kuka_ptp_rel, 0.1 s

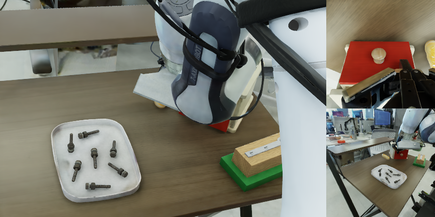R joints 16 38 -25 -116 -52 177 85, 668 -67 80, 41 -29 -86, 57 82 -1, 0. Camera -97 213 690, 74 -22 -63, -17 -98 15

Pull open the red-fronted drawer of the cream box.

PTP_REL {A1 0.17, A2 0.32, A3 -0.30, A4 0.34, A5 -0.09, A6 0.17, A7 0.23}
GRIP(0.0)
